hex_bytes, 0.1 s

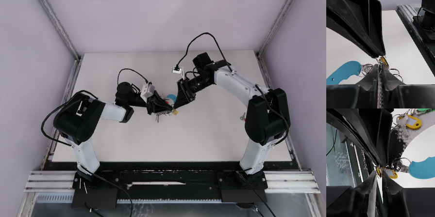R 38 672 401, -85 49 -18, 24 68 70, 4. L 5 686 393, 99 -4 -15, -15 -2 -99, 2. Camera 853, -3 87 49, 100 3 0

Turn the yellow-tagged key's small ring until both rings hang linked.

7FB80B7FE819834829FFF800800800800800800FFF
